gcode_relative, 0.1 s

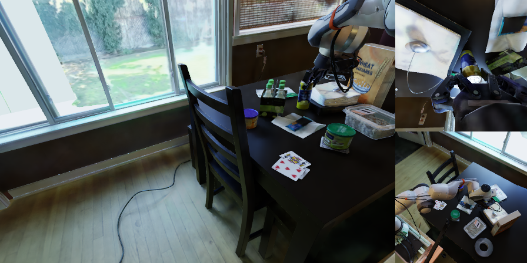R 693 -476 124, 31 2 -95, -1 100 1, 57. Camera 103 396 492, 77 -33 -55, -44 -90 -7

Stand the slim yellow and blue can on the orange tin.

G91 G1 X0.4 Y0.2 Z0.2 A0.0 B0.0 C0.0 S35.5
